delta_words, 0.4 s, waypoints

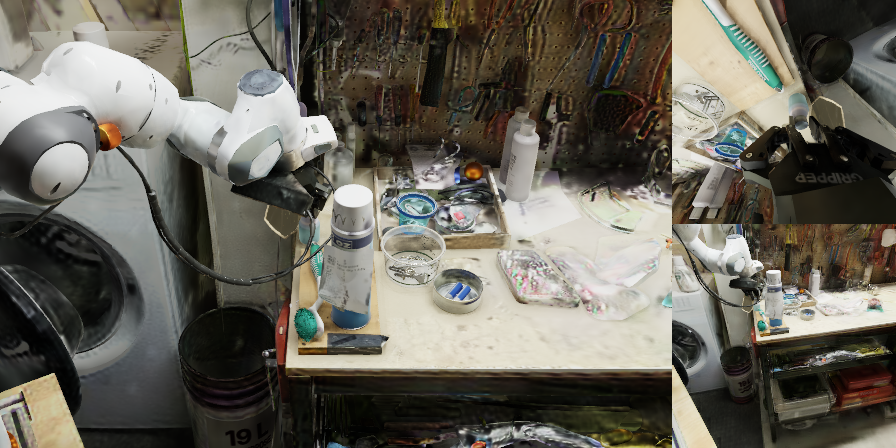R -54 834 1165, 18 93 33, -87 0 49, 32. Camera 913, 0 60 80, 100 0 0

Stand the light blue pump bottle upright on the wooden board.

R right 3 down 3 away 3 tipaway 0 close 32
